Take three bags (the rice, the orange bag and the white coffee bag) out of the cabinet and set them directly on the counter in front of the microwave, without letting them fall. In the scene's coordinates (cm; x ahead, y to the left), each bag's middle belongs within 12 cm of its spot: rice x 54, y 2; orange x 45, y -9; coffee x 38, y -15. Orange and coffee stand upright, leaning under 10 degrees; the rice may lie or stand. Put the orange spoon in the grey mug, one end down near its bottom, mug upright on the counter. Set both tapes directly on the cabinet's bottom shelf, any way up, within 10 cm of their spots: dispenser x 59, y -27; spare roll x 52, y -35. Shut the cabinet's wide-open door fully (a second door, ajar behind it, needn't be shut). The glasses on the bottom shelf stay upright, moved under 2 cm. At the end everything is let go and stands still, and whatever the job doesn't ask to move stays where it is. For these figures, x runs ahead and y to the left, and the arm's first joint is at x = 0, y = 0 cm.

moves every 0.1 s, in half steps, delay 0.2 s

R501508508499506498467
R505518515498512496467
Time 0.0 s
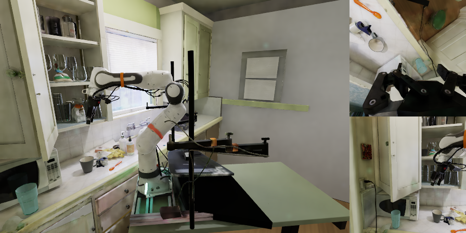C513 R368575508479596480528487405088e501525506

R507534530495522494470
R509546544494530492480
R507558556491540491490
R508566562491544491500
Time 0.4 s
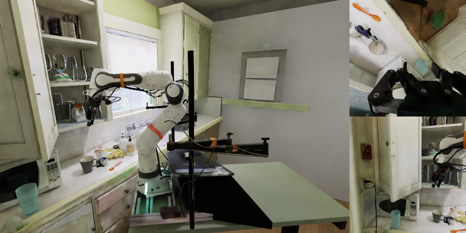C513 R369578510480596480523485404061e501525506

R508572567491548489500
R509574568491550489500
R506556552494540492500
R506556552494540492500
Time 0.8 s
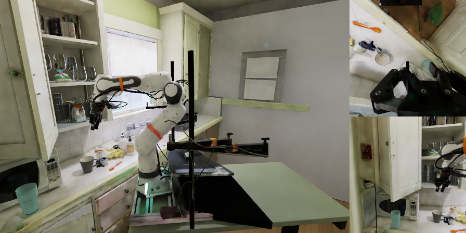C513 R371587518482596480501480402055e500524503

R507558556491544491500
R506546548492536493500
R508552553492538493500
R510558557491542491500
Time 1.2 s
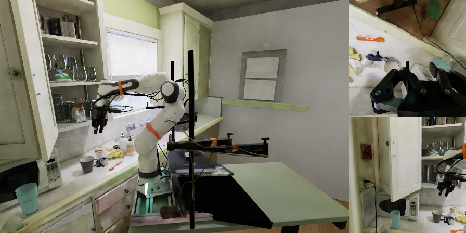C513 R373596525483596480481476405055e498523500

R508548547495536494500
R510554552492538493500
R512558556491544491500
R510546546492536493500
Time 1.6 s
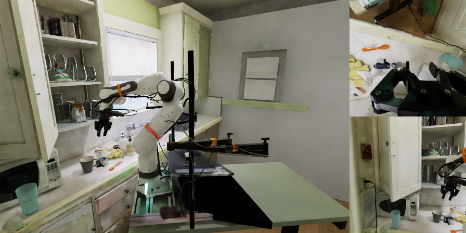C513 R375603532483596479463475411055e495521498

R512552552492538493500
R512556556492544493500
R510546546493536494500
R512552552492540493500
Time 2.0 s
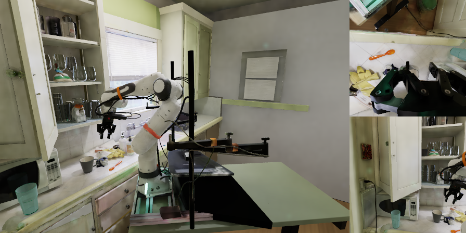C513 R378610539484597479447474420055e491519497

R515558557490544492500
R510548548492536493500
R513554553492538493500
R513558558491544491500
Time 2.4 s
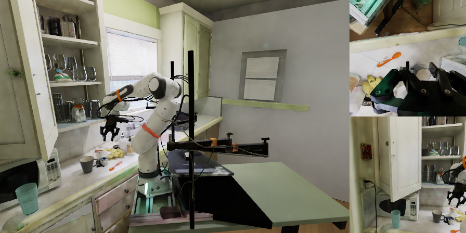C513 R380618546484596479431474432055e487517497

R510548548492536493500
R513554553491540491500
R514560560493544490500
R509546551494536492500
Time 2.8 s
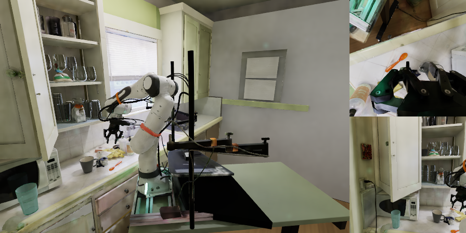C513 R383625553484596478419475446055e480515499

R510552557493540490500
R508558562492544488500
R505544555496536491500
R505552561495538489500
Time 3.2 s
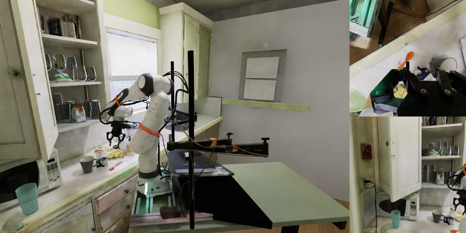C513 R385633559484596478410477463055e473513501

R503558566494544487500
R505568575493552484500
R503576580492554482500
R501580581493554479500
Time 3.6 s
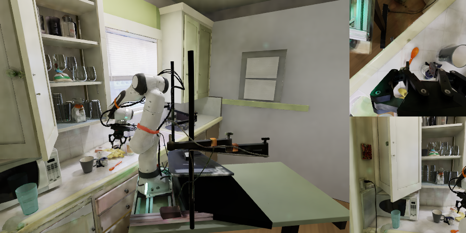C513 R387640566484596477404480482055e464513505

R497582580493552479500
R496560563494538483500
R494556560497534484500
R493550553498532486500
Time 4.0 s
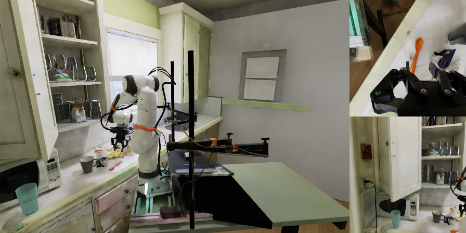C513 R387650574486596477401488508055e449513511

R493540547498528490500
R494540540498524490500
R495536537499522492500
R495534533499520494500
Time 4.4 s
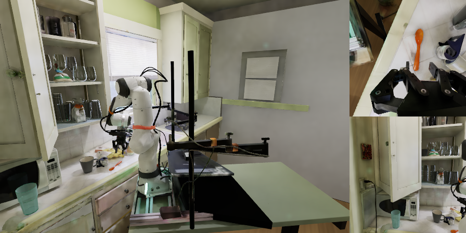C513 R387657579489597476403494522055e438516516

R496530530499518494500
R496520526500514496500
R494518520499510498500
R494518516500508500500
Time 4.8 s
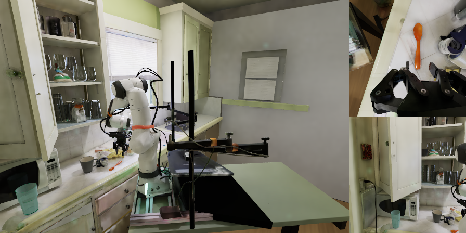C513 R387662582490597476405498530055e432519518

R494520511
R493520510
R493516510
R492512510
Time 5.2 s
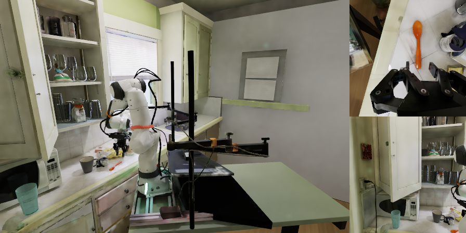C513 R387664582491597476406499533055e429520519

R492508512
R492504512
R492502512
R492502512
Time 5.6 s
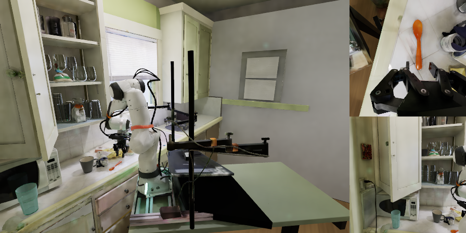C513 R387666582491597476406500534055e428520519

R495502509
R499504507
R499502503
hold
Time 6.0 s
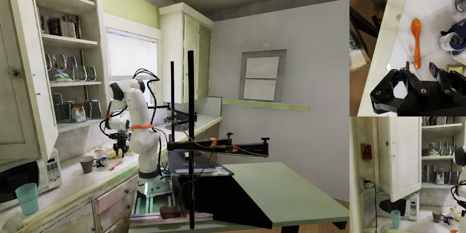C513 R386666583490597476406498534055e427521520

hold
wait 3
R498508496
R498518495
R496534491
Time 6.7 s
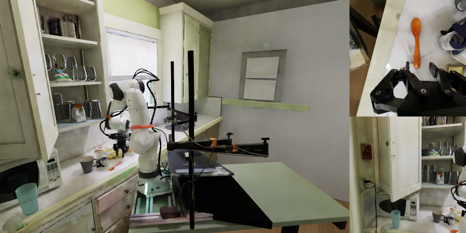C513 R386666584490597476406498533055e427521520

R496544491
R499538492
R502536495
R501530497
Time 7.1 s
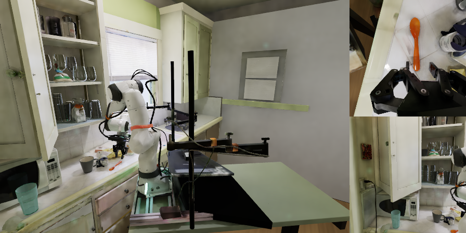C513 R384670583489597476406498534055e424522521

R499524498
R499522498
R499520498
R497518499
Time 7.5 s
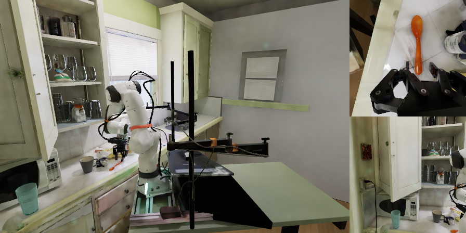C513 R385675581490597476406498534055e421524522

R498518501
R498516501
R499512503
R501506502
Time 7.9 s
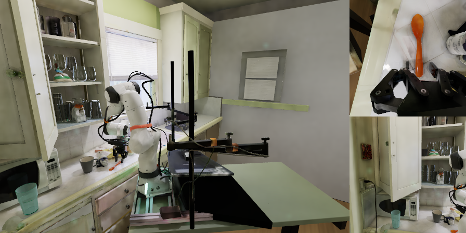C513 R384677581490597476406498534055e419526523

hold
hold
hold
R499500503500500500460
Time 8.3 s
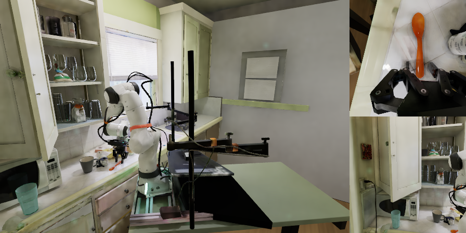C513 R384678581490597476406499534055e418526523

R499502503500500500460
R498502501500500500460
R500502500500500500460
R501496497500500500468
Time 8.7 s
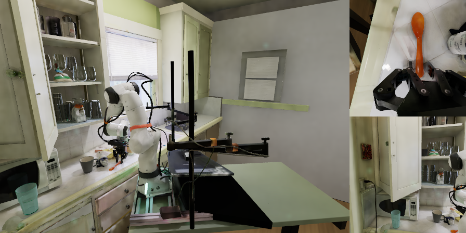C513 R384678581490597476406498534037e418526523

R503486497500500500477
R505470496500500500481
R505458498499500498481
R505442498499500498481
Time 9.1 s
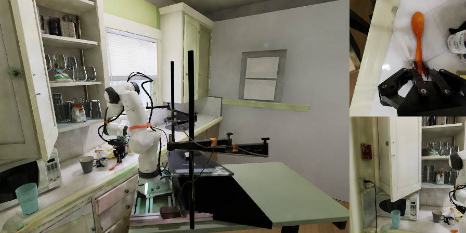C513 R384678582490597477406498534020e419526523

R507430497
R507420492
R508414488
R511422484
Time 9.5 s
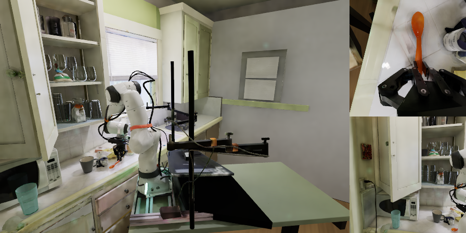C513 R384673584490597478406498533020e422524522

R512430482
R513452479495502498490
R514468476495502498490
R513480475495502498490
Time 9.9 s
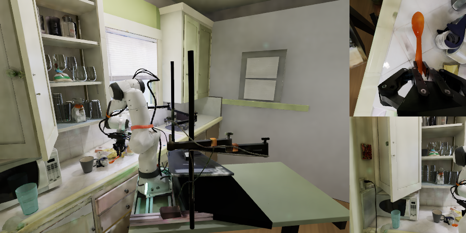C513 R384664586489597478406497533020e428521520

R515486474494502496490
R515488474494502496490
R514486476496502495490
R511486480
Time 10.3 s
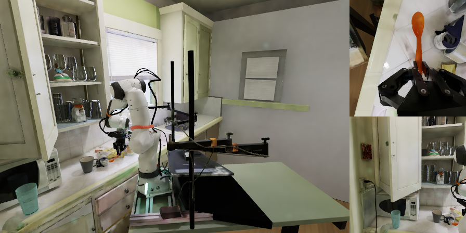C513 R384662585489597478406497533020e430520519

R507488486
R503492492
hold
hold
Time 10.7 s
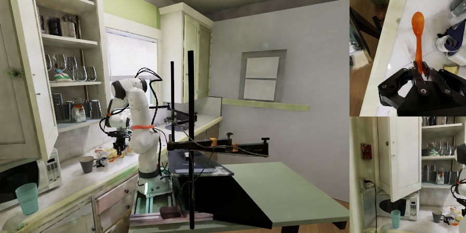C513 R385661582490597477406499534020e431519518

R499504503
R499504503
R499504503
R500504504
R500504504
R500504504
R500504504
R500504504
R492492493
R485482481500502500490
R470460458503502501490
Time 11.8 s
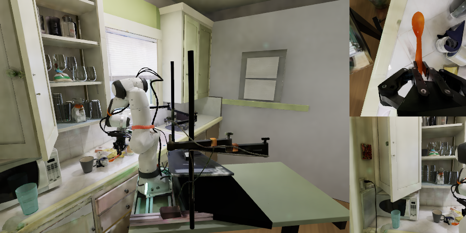C513 R385660582490597476406499534019e433518517

R457438438
R447416416502504505490
R442402401503506507490
R440392386501506508490
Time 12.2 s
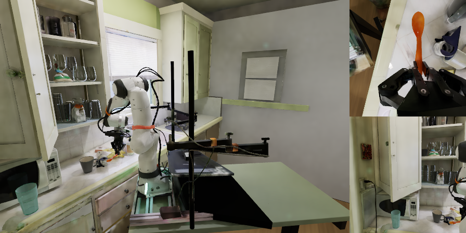C513 R381657578493597478406501534019e436517515

R442386379501506508490
R442384379503504507490
R442384381508504507490
R443386387518496505490
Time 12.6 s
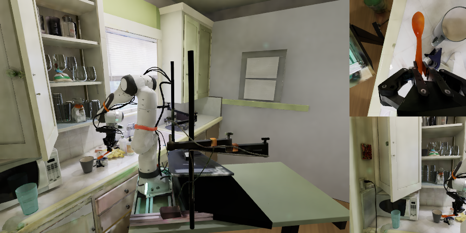C513 R371643564492598480407499536019e449513509

R443388392526490504490
R451404410534482502490
R459418428539476500490
R472438453541472499490
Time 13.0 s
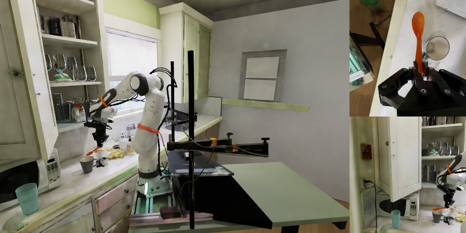C513 R361627549491599490406495533019e462512502

R480452470542470496490
R486464484542470496490
R488472492542468496490
R491478500542468496490
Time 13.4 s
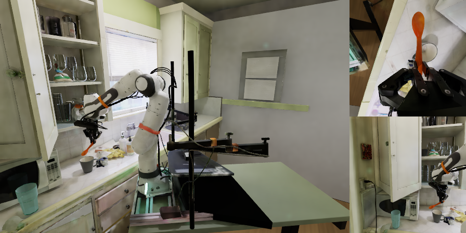C513 R354617541492599511402490517019e467512498

R492482506543466498490
R493486508543466498490
R492488510542466501490
R492490510542464501490
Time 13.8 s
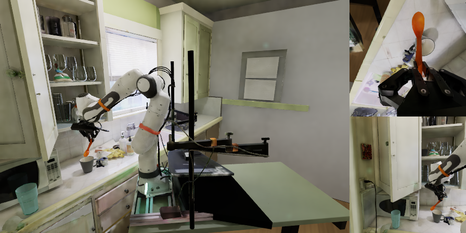C513 R352614542492595532400492498019e468512495

R492492512541464499490
R492492512543464498490
R490492511543464498490
R485494511541462499490
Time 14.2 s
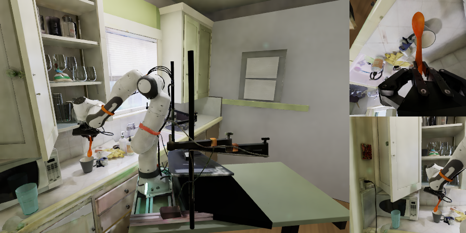C513 R351613544487585550402497480019e468513492

R481494511541462499490
R476496511540462497490
R470498511540464497490
R455502512539464498490
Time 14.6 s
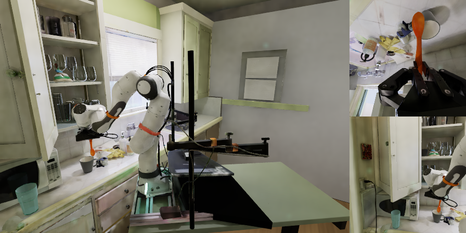C513 R348611548478572566407506463019e467513489

R442508513536466497490
R422518513525474497490
R405522514514480498490
R415520510505488498490
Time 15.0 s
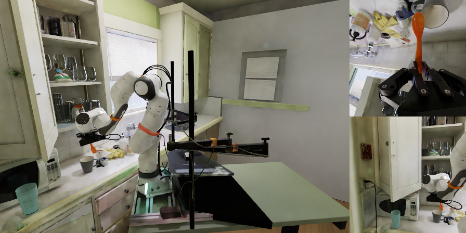C513 R343609551466556576415516450019e464513487

R415522510499492498490
R416522509
R421526509
R426530507500496500490
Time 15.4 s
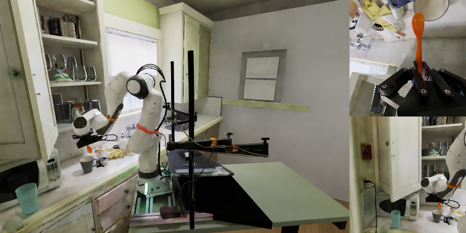C513 R332611553462552576418519446019e454512491

R443544504
R457554502
R475570498
R489580494
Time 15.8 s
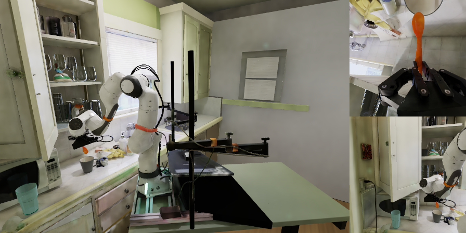C513 R324614554460552576419518445019e445513496

R498592490
R501592488
R503580488
R505570487
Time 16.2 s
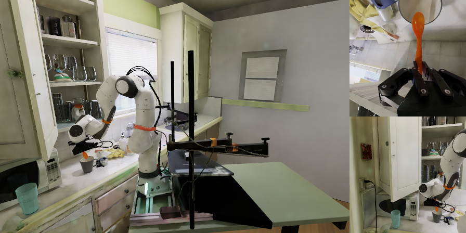C513 R323625555460552576419518445019e437514500

R505558487
R505548487
R505542487
R505536487
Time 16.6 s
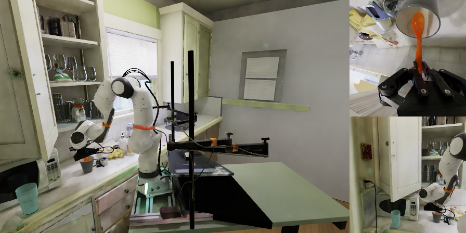C513 R324635555460552576419518445019e431516503

R503526488
R503524488
R503524488
R504526489
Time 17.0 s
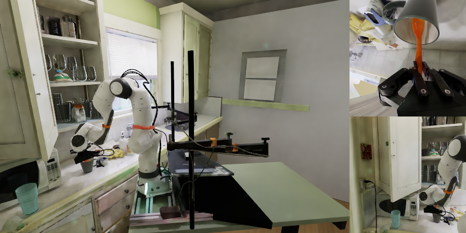C513 R325639554460552576419518445019e429517504

R506528489
R506524489
R504518489
R503514488
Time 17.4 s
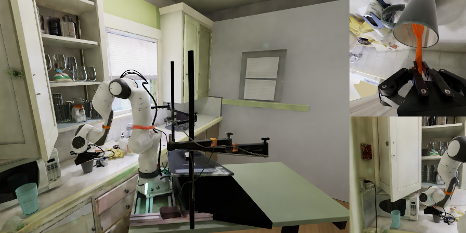C513 R325641554460552576419518445019e427518505

R501510488
R502508490
R502508490
R503508492
R504506494
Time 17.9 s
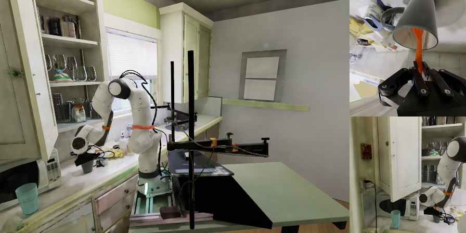C513 R325642554460552576419518445019e426518505

R503502497
hold
hold
hold
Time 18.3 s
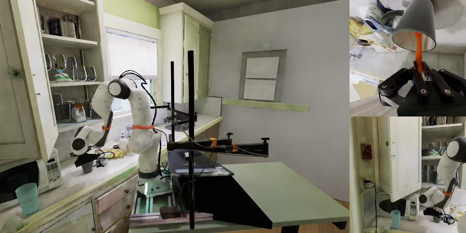C513 R325643553460552575419519444019e426518505

R501498502498500501523
R501498502498500501523
R501498502500500500523
R501498502500500500515
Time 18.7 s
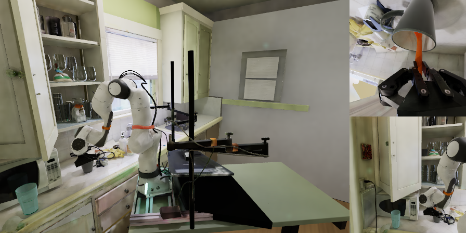C513 R325643553460552575419519444023e426518505

R501498502500500500506
hold
hold
hold
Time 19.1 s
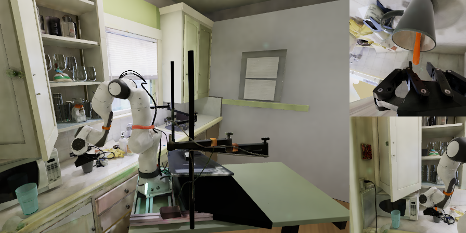C513 R325643553460552575419519444043e426518505

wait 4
R505490491
R508480483
R517462468
R527448457
R537424455
R543404454498498496500
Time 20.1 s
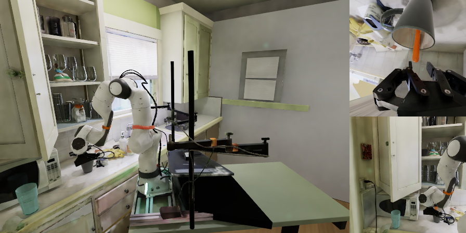C513 R325641551459551576419518444043e429517503

R550378465496496495500
R556360473496496495500
R559350480496496495500
R561346484496494495500
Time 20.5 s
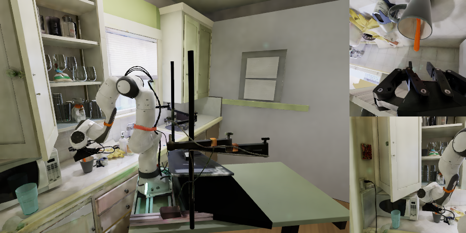C513 R329628546460552575419518444043e441514496

R557348490494492496500
R550350493492488497500
R540352502490486498500
R532354508488482499500
